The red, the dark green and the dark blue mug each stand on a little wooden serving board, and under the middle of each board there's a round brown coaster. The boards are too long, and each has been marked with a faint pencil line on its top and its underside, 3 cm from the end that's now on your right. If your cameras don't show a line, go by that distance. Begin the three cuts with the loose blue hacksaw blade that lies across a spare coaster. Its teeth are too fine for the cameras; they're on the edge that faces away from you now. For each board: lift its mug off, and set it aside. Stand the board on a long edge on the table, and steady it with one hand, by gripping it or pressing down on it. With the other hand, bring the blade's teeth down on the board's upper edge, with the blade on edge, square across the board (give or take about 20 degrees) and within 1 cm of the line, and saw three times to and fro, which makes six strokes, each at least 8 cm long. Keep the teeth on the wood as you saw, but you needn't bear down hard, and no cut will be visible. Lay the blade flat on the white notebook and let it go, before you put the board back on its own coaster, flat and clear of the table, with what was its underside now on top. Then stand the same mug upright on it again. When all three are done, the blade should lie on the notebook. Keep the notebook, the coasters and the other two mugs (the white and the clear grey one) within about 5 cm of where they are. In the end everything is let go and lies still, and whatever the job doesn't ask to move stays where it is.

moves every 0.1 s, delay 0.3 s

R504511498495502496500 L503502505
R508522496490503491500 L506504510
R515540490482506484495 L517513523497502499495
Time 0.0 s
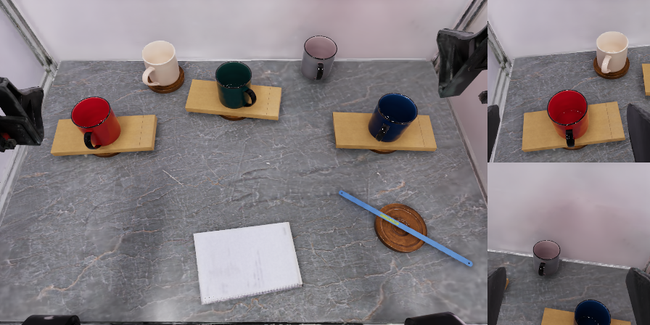C561 R563562329490488599599490508085 L418582328499504600599513500085

R523553485476508477495 L527520535495504498495
R530566477469509471490 L540530548492506497491
R536574470465509467493 L546536555491507497494
R537577466462506467490 L550538557491508497490
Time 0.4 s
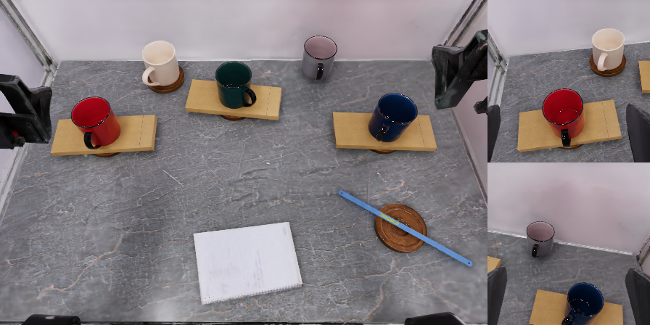C561 R565569329492499600598483508083 L421585331501507600599513498082

R537579466460503468494 L551534556491508496494
R537579467459499470490 L551526555493508496490
R535578468459496473493 L553517557495509495494
R534578470459492477490 L554516558495509495490
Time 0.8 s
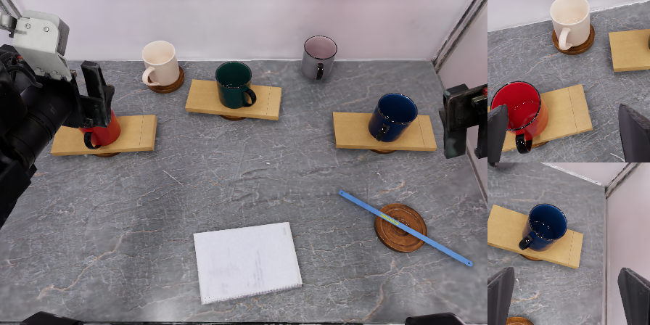C561 R573589322502530595591459511072 L436605348512527596598512485071

R531576472459489480494 L555521557493510496494
R530576474459486485490 L557526555491510497491
R527574475460483489493 L558529553489511497494
R528572475461481494490 L557533550487511498491
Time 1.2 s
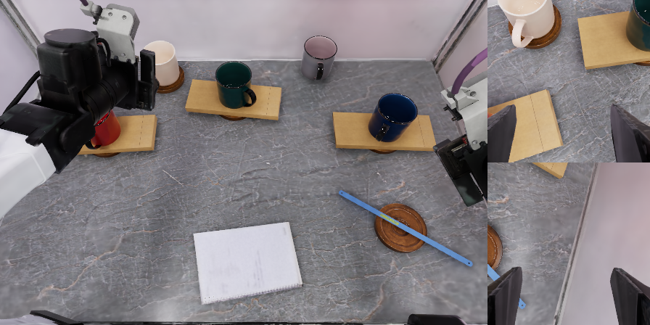C561 R586611313515562577578445529061 L450620366519541589597509476060

R527572476462479498494 L555536548486511499494
R527570476465478503490 L549533543487510499492
R526571476466478506493 L545529537488509499495
R522564478471480509492 L534516528493506498500
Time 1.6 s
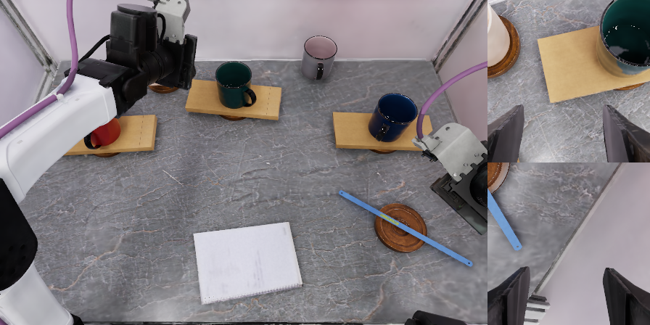C561 R597636306518587546569456558050 L467632386527551581594505466050

R519556481475483510495 L527504521497505497500
R513538488484488509495 L516496509498503497500
R508526492490492508500 L510490503500502497500
R502513495495494505500 L507491499
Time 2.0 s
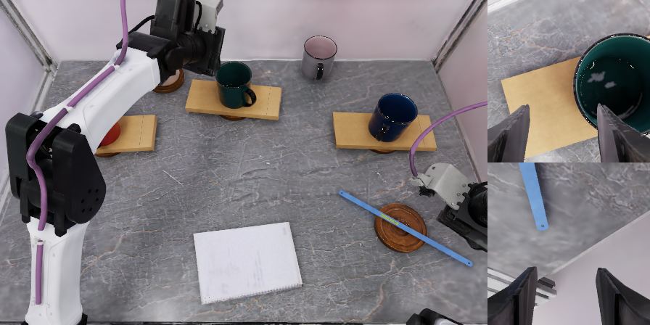C561 R606658298508599511561486578040 L478643400532559574591502459044

R498506497498496504500 L506493498
R496503498499497503500 L506492498
R495502497499498503500 L506492498
R495502497499498503500 L506492499
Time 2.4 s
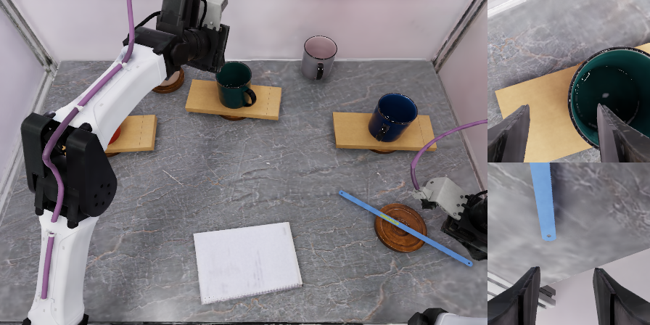C561 R610667296502600500557499582037 L480643402533559573591501458044

R495502497499498503500 L505492500
R495502497499498503500 L503492501
R496501497499499503500 L501495501
R497501497 L499498501
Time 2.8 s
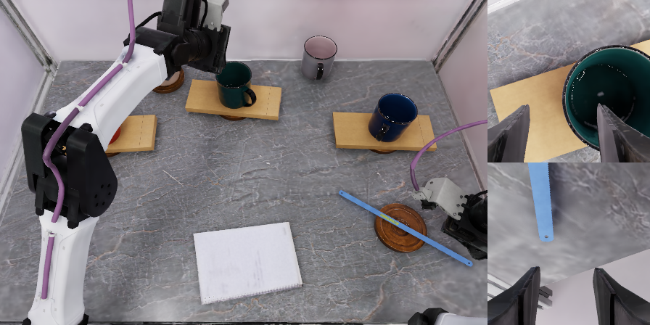C561 R610667296502600500555499583037 L481643402534560573591500458044

R498500498 L499498501
R498500498 L499498501
R498500498 L499498501
L499498501
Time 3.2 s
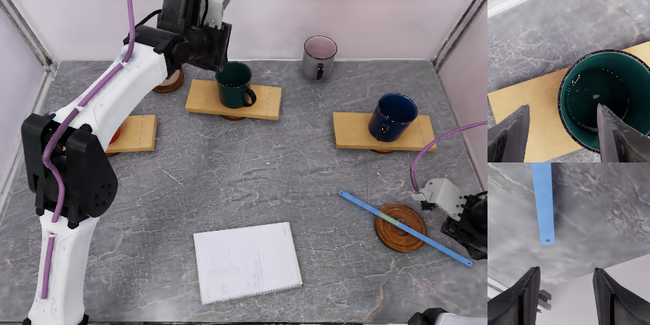C561 R610667296500600501554499584037 L482642402535559573590499457044

L499498501
L499498501
hold
hold
